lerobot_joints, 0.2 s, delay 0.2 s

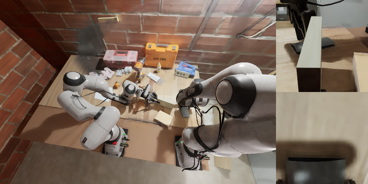R joints -4 0 5 -167 0 158 -11, 299 -278 11, -14 -1 -99, 20 -98 -2, 76. L joints -117 -74 118 -148 -3 160 117, 326 -48 51, -25 -91 -33, -96 27 0, 20. Camera -99 20 929, 49 13 -86, 14 -99 -7
{"right_j1.pos": -4.3, "right_j2.pos": 0.2, "right_j3.pos": 5.2, "right_j4.pos": -166.8, "right_j5.pos": -0.5, "right_j6.pos": 158.2, "right_j7.pos": -10.8, "right_grip.pos": 85, "left_j1.pos": -117.0, "left_j2.pos": -73.9, "left_j3.pos": 118.4, "left_j4.pos": -147.7, "left_j5.pos": -3.2, "left_j6.pos": 159.6, "left_j7.pos": 117.5, "left_grip.pos": 23}

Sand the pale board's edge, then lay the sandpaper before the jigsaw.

{"right_j1.pos": -4.4, "right_j2.pos": 1.6, "right_j3.pos": 5.1, "right_j4.pos": -166.5, "right_j5.pos": -1.1, "right_j6.pos": 159.5, "right_j7.pos": -9.9, "right_grip.pos": 84, "left_j1.pos": -117.5, "left_j2.pos": -73.8, "left_j3.pos": 118.9, "left_j4.pos": -147.5, "left_j5.pos": -3.1, "left_j6.pos": 159.5, "left_j7.pos": 117.5, "left_grip.pos": 0}
